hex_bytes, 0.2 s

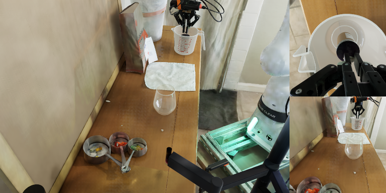R 210 561 1201, 1 100 1, -92 1 39, 13. Camera 680, 0 64 77, 100 0 0

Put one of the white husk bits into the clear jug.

80080484980080180EFFF
